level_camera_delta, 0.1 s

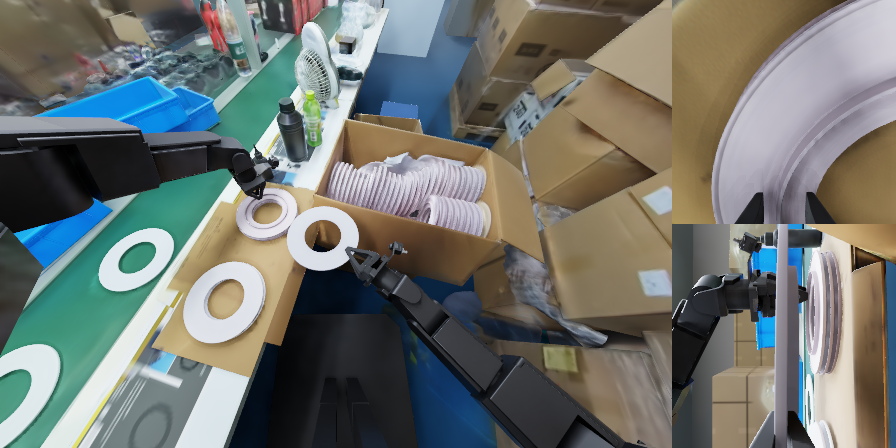R 37 464 185, -75 1 66, 0 100 -1, 4. L -263 499 401, -1 100 1, 65 1 -76, 19. Base. Camera 543, 0 87 50, 100 0 0

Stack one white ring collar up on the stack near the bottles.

R500500500500500500496 L500500500500500500503
